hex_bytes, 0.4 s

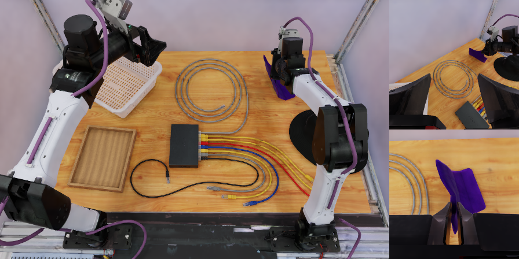R 281 819 712, 4 57 82, 100 0 -4, 9. L -117 545 584, 66 8 75, 75 -9 -65, 84. Camera 958, -1 87 50, 100 1 0

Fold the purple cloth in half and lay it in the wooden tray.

A6E74052D8BCAFF7BEFFF800800800800800800017
